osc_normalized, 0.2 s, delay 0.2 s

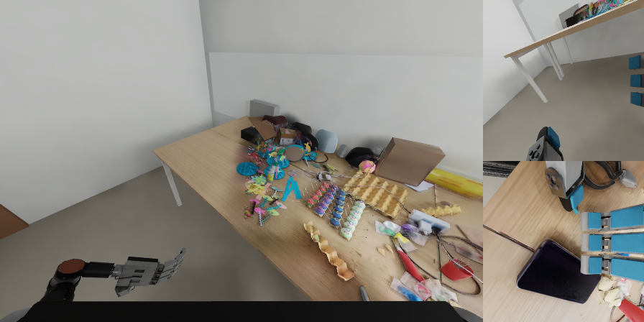R 173 -503 8, 1 -16 -99, -70 71 -12, 13, tips -98 -74 129, -87 -93 123, -63 -110 120, -37 -126 116. L 457 433 -93, 88 28 -37, 28 -96 -5, 144, tips -104 36 147, -157 205 127, -127 221 126, -94 234 127. Base. Camera 123 1 729, 81 0 -58, 0 -100 0

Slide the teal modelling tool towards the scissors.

[-0.011, 0.005, -0.001, -0.002, -0.001, -0.019, 0.80, -0.004, -0.007, -0.007, 0.000, 0.000, 0.000, 0.000, 0.000, 0.000, 0.000, 0.000, 0.000, 0.000, 0.000, 0.000, 0.000, 0.000, 0.000, -0.99, 0.000, 0.000, 0.000, 0.000, 0.000, 0.000, 0.000, 0.000, 0.000, 0.000, 0.000, 0.000, 0.000, 0.000, 0.000]
